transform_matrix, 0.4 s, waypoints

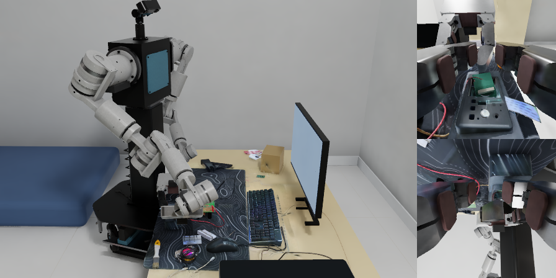R 319 -298 59, -35 75 -57, -92 -40 3, 52. L 273 -303 92, 37 -93 -6, -93 -37 -4, 39. Camera 940 -1678 962, -32 88 -34, 94 34 0
right matrix: 0.204 -0.915 -0.347 0.319 -0.530 -0.402 0.747 -0.298 -0.823 0.032 -0.567 0.059; gripper: 0.052
left matrix: -0.015 -0.928 0.372 0.273 -0.071 -0.370 -0.926 -0.303 0.997 -0.040 -0.060 0.092; gripper: 0.039

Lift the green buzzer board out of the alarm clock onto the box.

right matrix: 0.209 -0.916 -0.344 0.318 -0.528 -0.401 0.749 -0.299 -0.823 0.025 -0.567 0.056
left matrix: -0.013 -0.926 0.377 0.277 -0.076 -0.375 -0.924 -0.302 0.997 -0.040 -0.066 0.095; gripper: 0.037
